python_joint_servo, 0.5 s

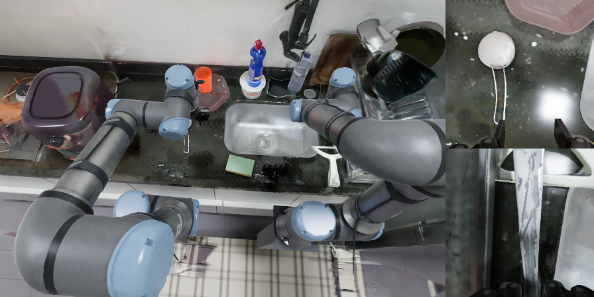R joints -85 -98 -128 -43 76 -183, 449 -443 55, 3 -23 -97, -12 96 -24, 17. L joints -92 -73 -133 -59 90 -13, 349 134 158, 10 -1 -99, 19 -98 2, 54. Camera -125 -11 1005, 40 2 -91, 6 -100 0
right.servo_j([-1.489, -1.719, -2.235, -0.743, 1.330, -3.192])
right.gripper.move(0.017)
left.servo_j([-1.607, -1.266, -2.320, -1.026, 1.572, -0.232])
left.gripper.move(0.054)

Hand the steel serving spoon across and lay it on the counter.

right.servo_j([-1.284, -1.492, -2.121, -1.134, 1.332, -2.981])
right.gripper.move(0.000)
